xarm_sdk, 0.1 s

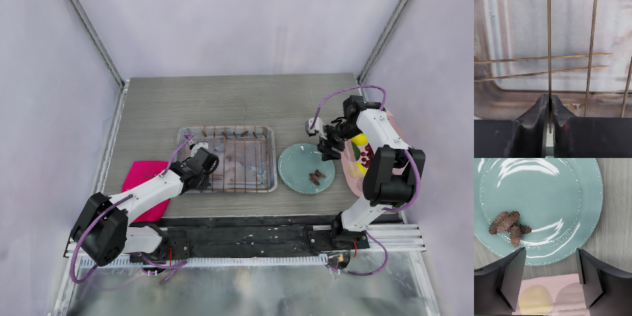R 302 -293 103, 8 49 -87, 99 -17 0, 60. L 230 161 58, 52 -1 -85, -4 -100 -1, 3. Camera -154 37 941, 47 -1 -88, -5 -100 -1
right.set_servo_cartesian([302.0, -293.4, 103.4, -180.0, -29.6, 80.3])
right.set_gripper_position(595)
left.set_servo_cartesian([230.1, 161.1, 57.8, -179.1, -31.5, -3.0])
left.set_gripper_position(25)

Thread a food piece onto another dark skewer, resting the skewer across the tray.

right.set_servo_cartesian([293.1, -290.9, 97.4, -179.4, -25.2, 84.9])
right.set_gripper_position(591)
left.set_servo_cartesian([230.1, 161.1, 58.0, -179.1, -31.0, -3.4])
left.set_gripper_position(173)
